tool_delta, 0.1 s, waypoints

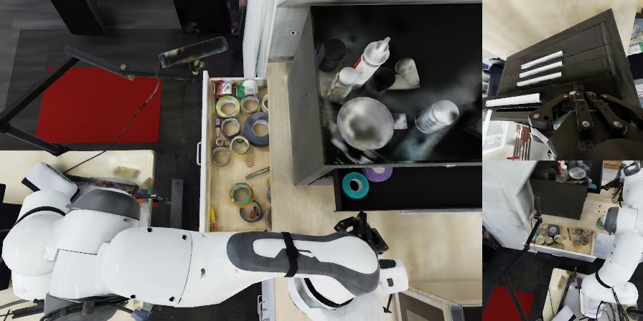R 312 745 19, 36 66 66, -88 0 48, 0. Camera 1091, 0 97 22, 100 0 0

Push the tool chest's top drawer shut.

R464530541501502502499
